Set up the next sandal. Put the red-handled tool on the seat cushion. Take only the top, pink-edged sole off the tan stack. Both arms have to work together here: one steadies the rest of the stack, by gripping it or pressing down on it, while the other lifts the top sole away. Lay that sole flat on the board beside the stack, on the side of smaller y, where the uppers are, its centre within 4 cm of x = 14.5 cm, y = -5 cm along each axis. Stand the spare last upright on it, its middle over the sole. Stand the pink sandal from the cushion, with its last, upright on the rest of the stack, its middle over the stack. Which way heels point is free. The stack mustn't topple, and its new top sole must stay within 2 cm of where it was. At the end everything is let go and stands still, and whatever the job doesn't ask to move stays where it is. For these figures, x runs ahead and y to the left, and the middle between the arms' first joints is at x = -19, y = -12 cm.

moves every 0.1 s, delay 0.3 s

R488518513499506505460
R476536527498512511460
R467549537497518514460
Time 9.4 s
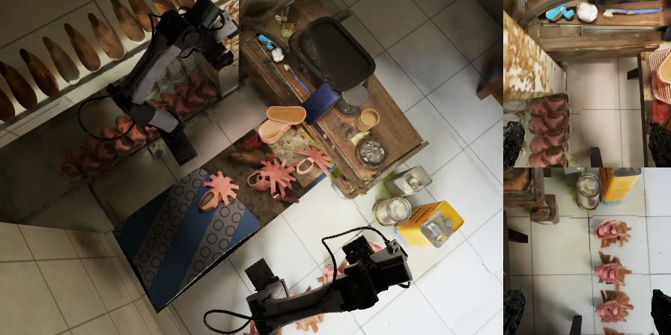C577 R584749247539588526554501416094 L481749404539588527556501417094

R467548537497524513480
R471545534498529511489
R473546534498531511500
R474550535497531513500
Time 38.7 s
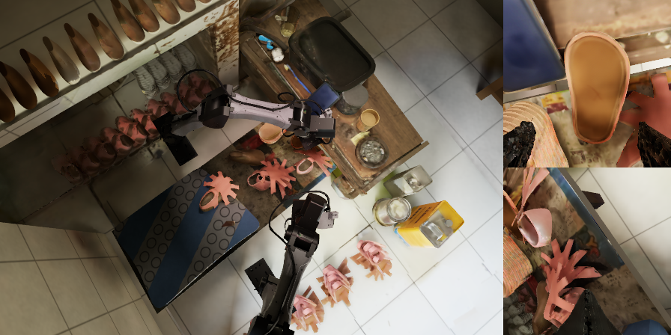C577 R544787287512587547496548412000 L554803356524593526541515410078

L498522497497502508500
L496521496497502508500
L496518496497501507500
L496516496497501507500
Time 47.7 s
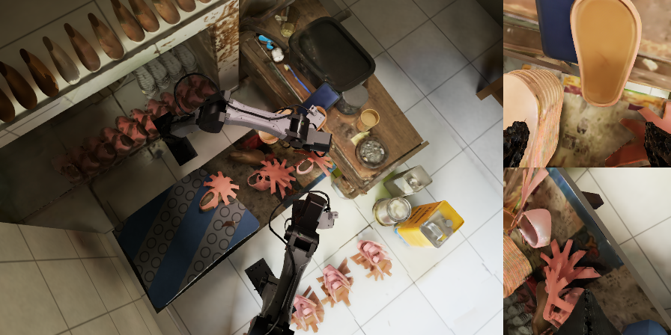C577 R544787287513588547496547412000 L549798356521585548579514441087

L521494510507500485500
L519494510506500487500
L516496511507500488500
L515497512507500489500
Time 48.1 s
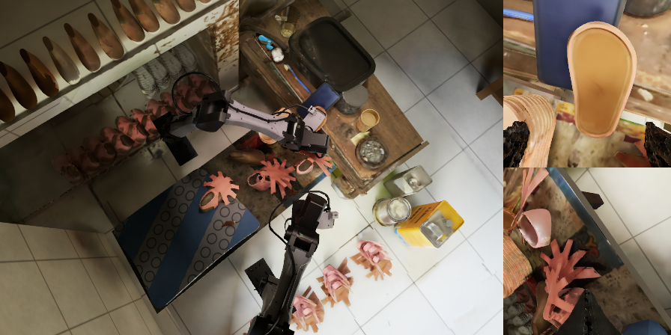C577 R544787287513588547496547412000 L553799360532576557581509443087

L514498512506500489500
L514496512506500489500
L513495508505500490500
L511494507503500492500
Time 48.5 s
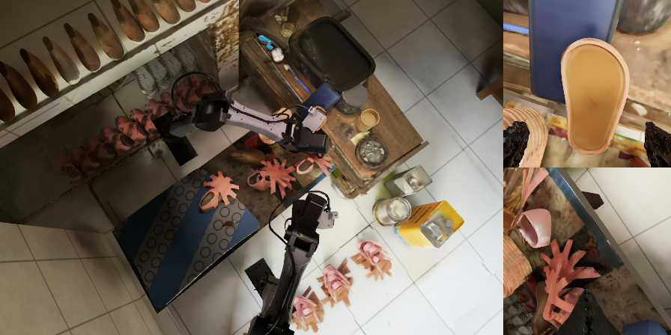C577 R544787287513588547496547412000 L556800362537570561582507443087

L509493506502500493500
L506495506502500495500
L505496506502500495500
L504497506502500496500
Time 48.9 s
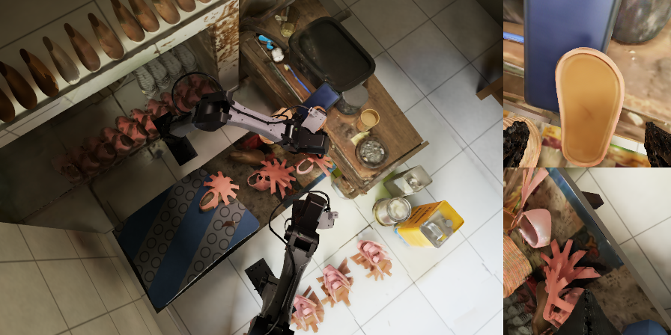C577 R544787287513588547496547412000 L558800363540567563582504443087

L505497505501500496500
L505496504500500497500
L503497503
L501499502
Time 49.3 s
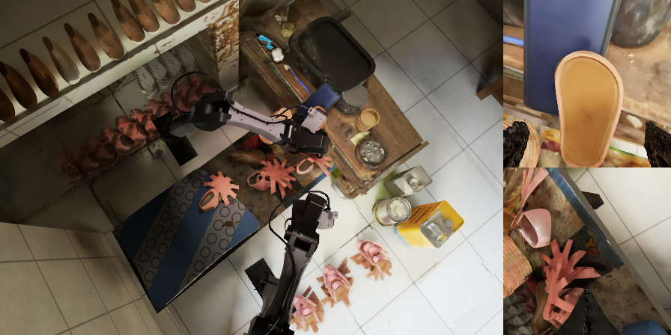C577 R544787287513588547496547412000 L558800363542565563582504442087

hold
hold
L499502499
hold
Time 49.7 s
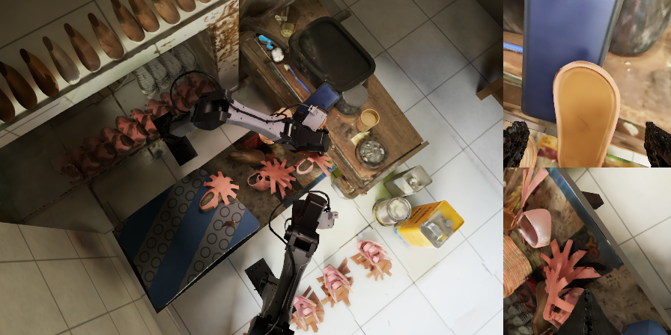C577 R544787287513588547496547412000 L559799364544564563582501442087

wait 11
L504506506499500500500
L508510512
L512513516498499499500
L514516516497500499500
L515518511497501499500
L515522505497502500500
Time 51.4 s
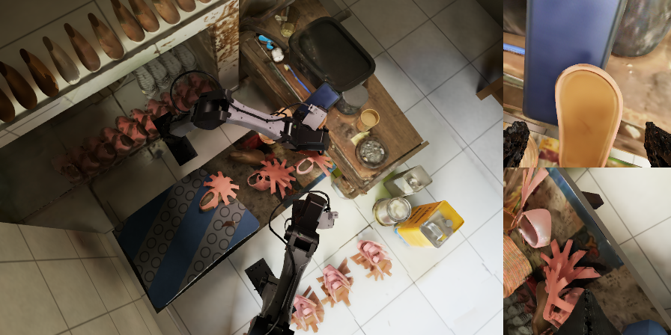C577 R544787287513588547496547412000 L559798366543564564582501443087

L514525502498502500500
L513527501498502501500
L513526501498502501500
L512526502498502501500
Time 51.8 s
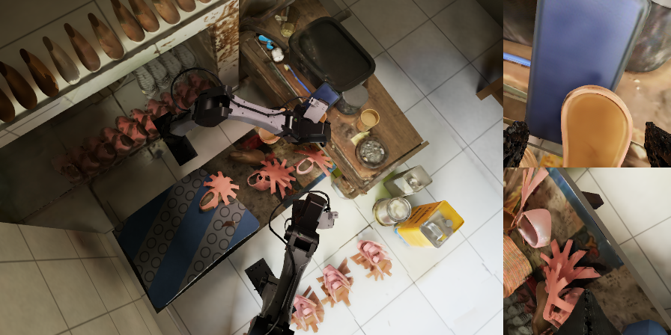C577 R544787287513588547496547412000 L561799371543564564583499445087

L512525503
L511523502
L509522501
L508521499
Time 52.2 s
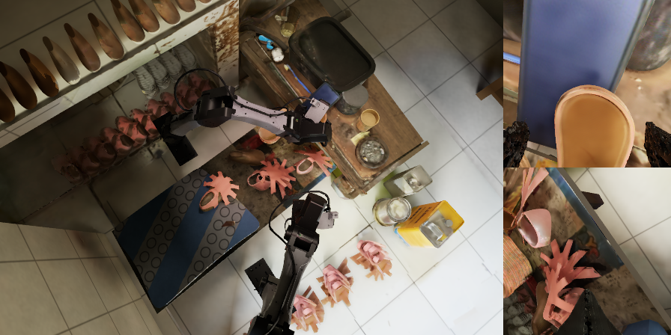C577 R544787287513588547496547412000 L562801372543564564583499444087

L507520498
L507521498499502502500
L506521498499502502500
L505518499
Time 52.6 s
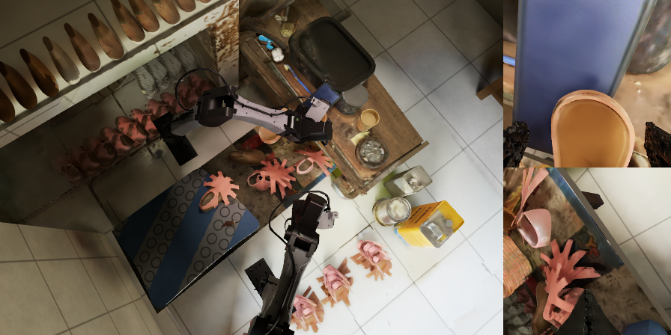C577 R544787287513588547496547412000 L563802372544564563583498444087

L504510500
L503502500
L502499500
hold
